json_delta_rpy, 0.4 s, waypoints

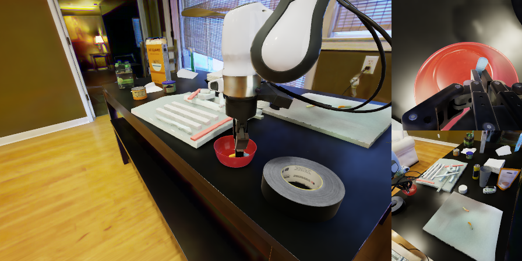R 462 146 35, -3 -1 -100, -72 69 1, 7. Camera 180 503 337, 71 -53 -46, -62 -78 -6

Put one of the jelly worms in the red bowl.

{"arm": {"position": {"x": 16.6, "y": 6.1, "z": -6.3}, "rotation": {"roll": 0.7, "pitch": -1.4, "yaw": 0.2}, "grip": 0.26}}
